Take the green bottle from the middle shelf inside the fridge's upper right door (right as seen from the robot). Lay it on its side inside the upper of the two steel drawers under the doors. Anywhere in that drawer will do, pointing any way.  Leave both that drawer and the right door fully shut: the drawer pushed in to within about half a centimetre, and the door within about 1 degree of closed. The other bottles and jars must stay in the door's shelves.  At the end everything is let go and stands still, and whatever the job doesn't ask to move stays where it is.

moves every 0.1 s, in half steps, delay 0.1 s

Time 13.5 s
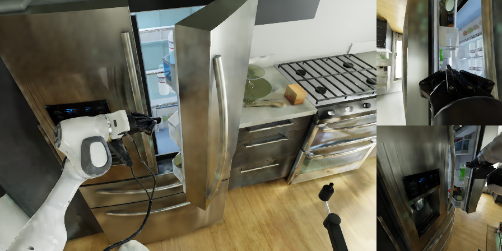C542 R474651416569539561434500575000e412674268

R501498496
R501500496
R501500496
R501500496
R501500496
R501500496
R501500496
R501500496
hold
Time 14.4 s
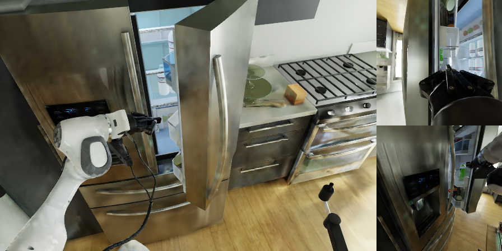C542 R474651415570539561434500575000e412675268

hold
hold
hold
hold
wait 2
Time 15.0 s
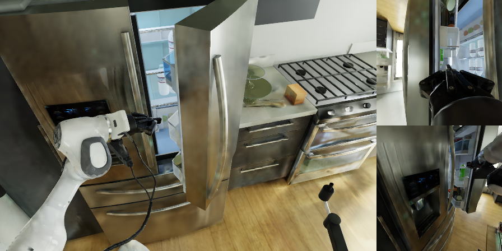C542 R474651415570538560435500576000e411675269

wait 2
R506500508
R514500517
R534498539
R553498561
R567496583
R575498597501496499500
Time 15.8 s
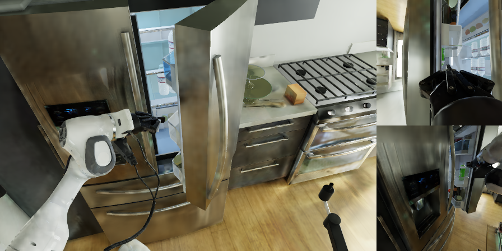C542 R479651417571538560436500576000e411673272

R570496594
R563494587
R544492558
R533490530
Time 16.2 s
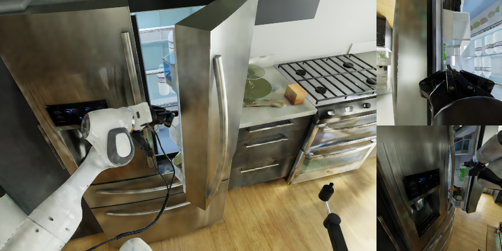C542 R490652427571538560435499576000e411667281

R527490510
R525490497
R532492487
R538494481500496497500
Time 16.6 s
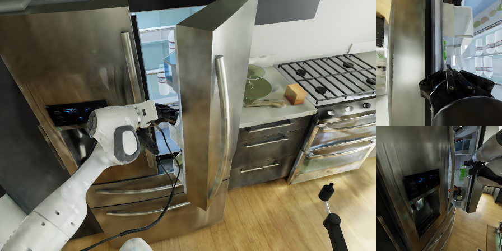C542 R494651428570538560435499576000e413664283

R552498470500494497500
R565500460500494497500
R587502446500492497500
R607504437499492496500
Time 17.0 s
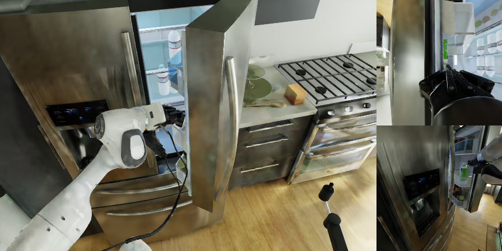C542 R500650424568538562433499574000e415663280

R623504433499492496500
R633506434499494496500
R637506442499494496500
R637508453497492497500
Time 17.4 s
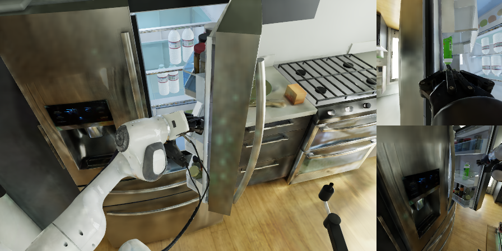C542 R517650413566538565431498572000e421661275

R637510467497490497500
R636510480497490497500
R634510492497490497500
R632510504497490497500
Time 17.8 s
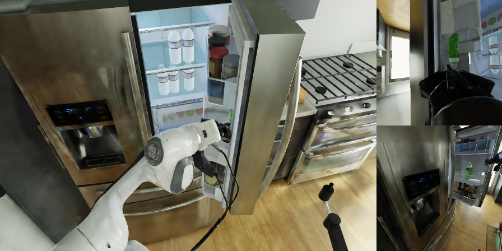C542 R538650404564537567428498570000e430657273

R615508515494490497500
R602506525494492497500
R574502531496492496500
R552500535496494496500
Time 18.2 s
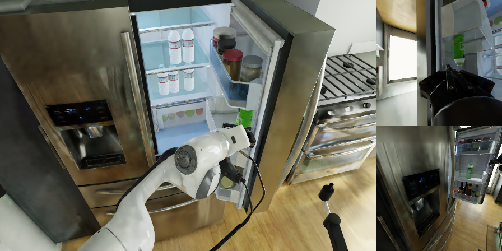C542 R554651401562537569426498568000e441652273

R516506538494496497500
R489510540493498499500
R444526543486502500500
R408540544479508504500
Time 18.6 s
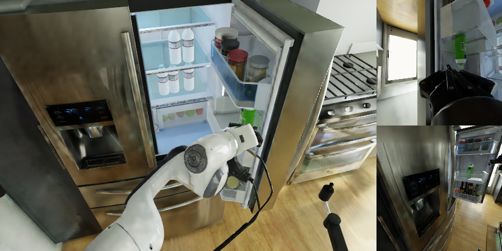C542 R557651402562538569426499567000e443650275

R374560541475514509500
R354572533470518510500
R354588527469516509500
R366600525467512507500
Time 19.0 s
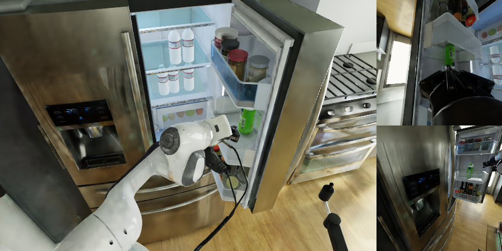C542 R539658409562549561428504569000e435652277

R387614529467504507500
R404624534467496507500
R421636546469488509500
R427646554468480510500
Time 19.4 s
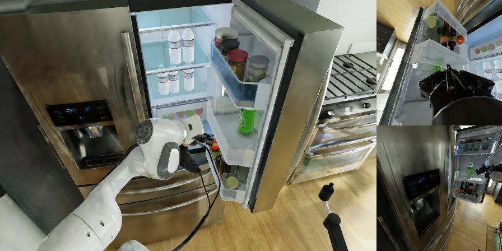C542 R521674413560561552427513568000e429655277

R434658567468474513500
R438666574465468513500
R444670579465462513500
R445672586466458511500
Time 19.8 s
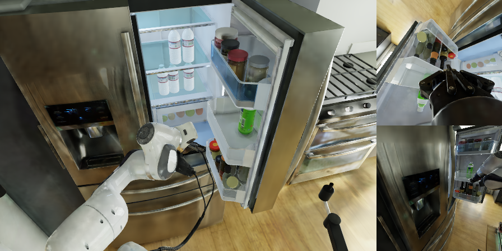C542 R511697420550573547419519556000e435651280

R445672589468458513500
R444674588468456513500
R444674588469456514500
R442674589469456514500
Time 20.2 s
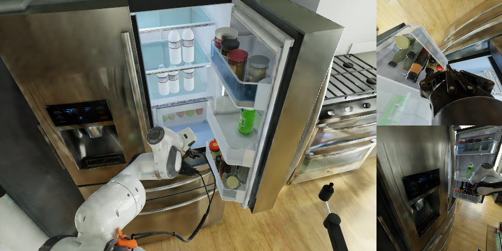C542 R504721428536583542409522535000e447644293

R444672594468456516500
R444672596469456517500
R445674598470456518500
R447678599472456520500
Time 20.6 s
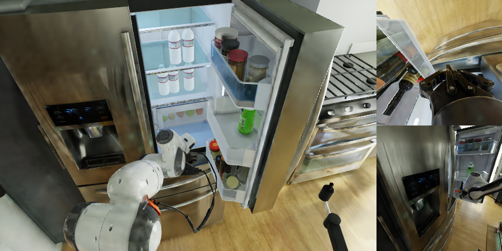C542 R497746437522592533403520512000e459640312

R451676595475458523500
R454674592476460524500
R459652584482466521500
R462632575485470518500
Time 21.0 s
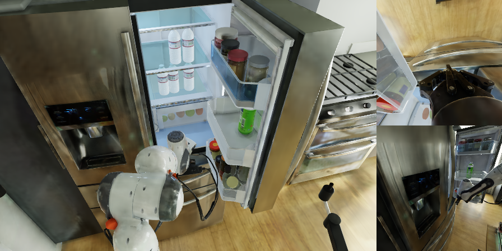C542 R492769446507597523401509490000e470644334

R468600561489476514500
R469572548493482510500
R472546534496490507500
R473526524496494504500
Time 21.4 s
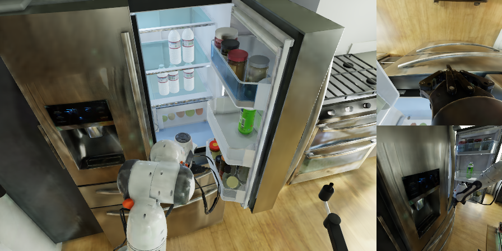C542 R491783452498598518402502479000e477650348

R476516516
R476514513
R476514507
R476516507
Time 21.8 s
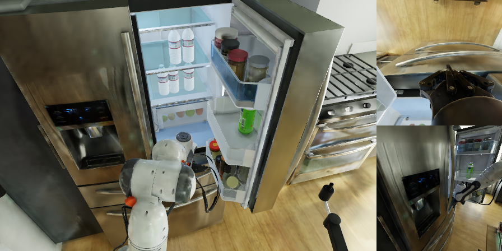C542 R490783454497598518402501479000e478651350

R480516506
R486512506
R493508504
hold
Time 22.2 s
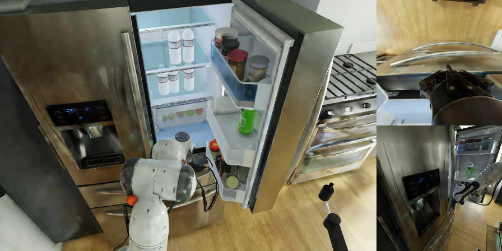C542 R488785454496599516403500477000e478652351

hold
R504496499
R503496497
R503498497
R503498497
R503498497
R503498497
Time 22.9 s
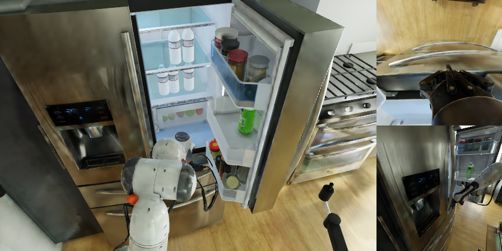C542 R487785455496599516403499477000e478653352

R503498497
R503498497
R501498496
R500498497
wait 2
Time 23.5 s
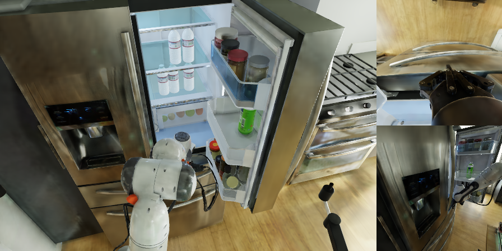C542 R488786455496599516403500477000e478653352

R500498497
R501498496
R501498496
R500508497
R499518499
R497542500
R496566504503498500500
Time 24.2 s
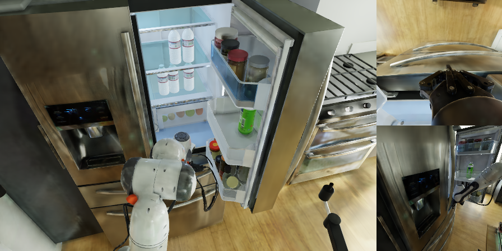C542 R488786454496599516403500477000e478653352

R497582508
R497592514
R499582516
R499568518
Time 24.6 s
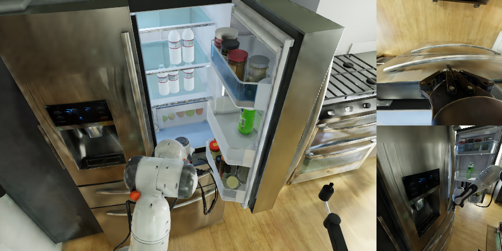C542 R487795453497599515403500476000e479656356

R501546513
R504528507
R511522480500500500500
R515522456
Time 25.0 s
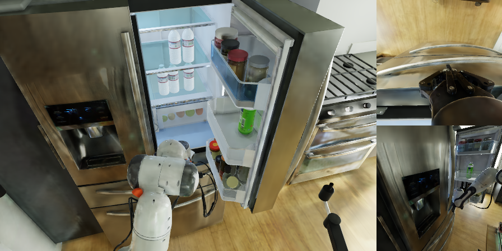C542 R487799453497599516403500476000e480658359

R525522421497500500500
R534522384494500500500
R542522347489500500500
R547524322486500500500
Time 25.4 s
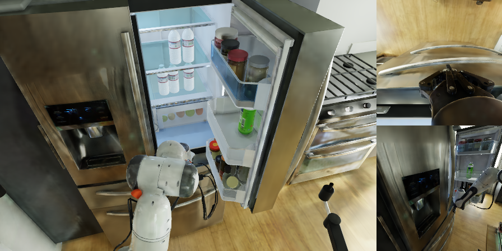C542 R488799450497598518403502477000e480656356

R549526309486500500500
R547528305486500500500
R539528310487498501500
R532522329490498501500
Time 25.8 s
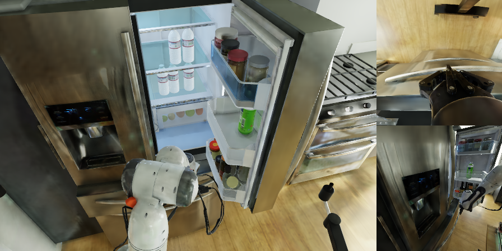C542 R495800427499599511403502477000e479650347

R528506356496498501500
R528492370
R525486387501498499500
R525484398
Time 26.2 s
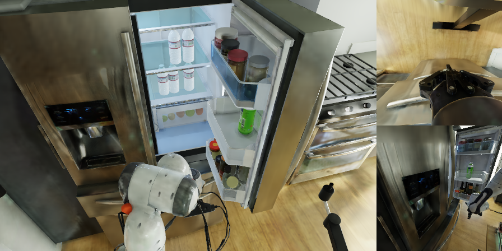C542 R500803403498600504403498478000e479647340

R520486426
R514486449504496496500
R508474477506496497500
R506460494506496497500
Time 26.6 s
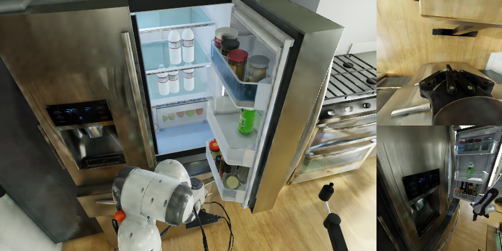C542 R502802391498600502403499478000e476644333

R504420507506498497500
R501384510
R501344518508504497514
R502318530513512496505
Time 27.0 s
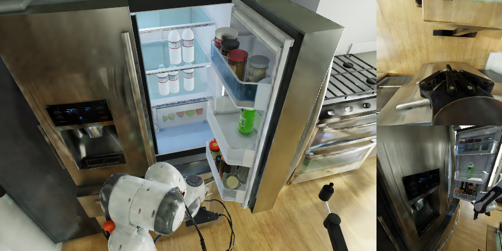C542 R503794391499600502402499478002e469641324

R500308542523526491515
R499308550530540490507
R497312554532550490523
R497318554532554490514
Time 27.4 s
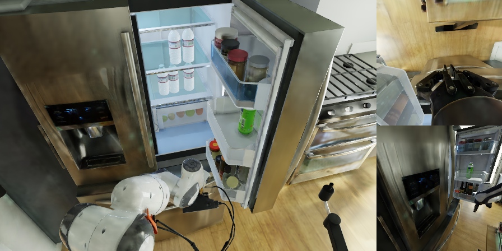C542 R505767397504599511400505492018e453641304

R499320558532556490526
R500322559534558489517
R506324559532558490522
R509326559531558489514
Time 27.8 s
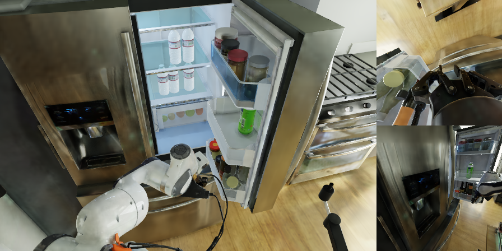C542 R505740405516596525403511522044e440646289

R514328559531556489525
R517328562530556487517
R526332562528556486523
R533334564527556484514
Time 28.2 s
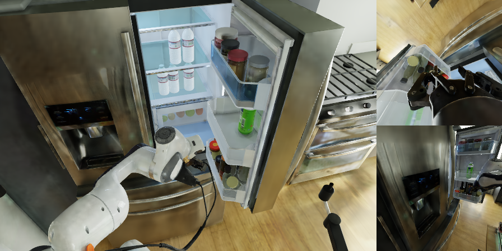C542 R506714413530589534415509552069e430651287

R543340565525556480518
R550342569527556479510
R564348572525556474500
R574354576524556473500
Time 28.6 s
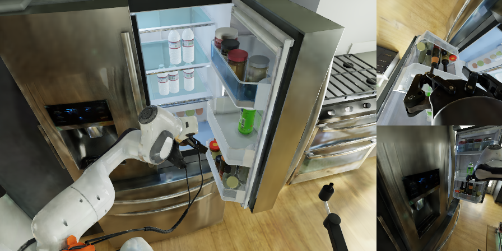C542 R512689420550579536435507576088e422654294

R588364579524554470500
R595372583524550470500
R602402584520542474500
R604426586518536479500
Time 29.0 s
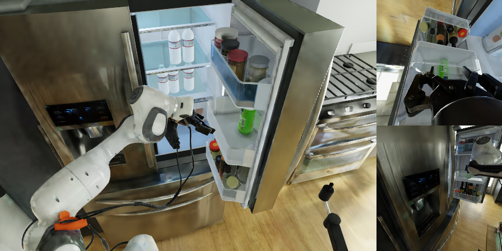C542 R523668428572563528461504592088e417655309

R604468586513524484500
R604496586511516489500
R596520582508508491500
R591530579506502494500
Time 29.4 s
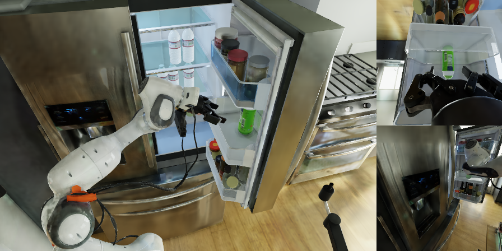C542 R536663435583554518477502597088e420655325

R570526566
R554516556506496500500
R533504547504494501500
R520496540504492501500
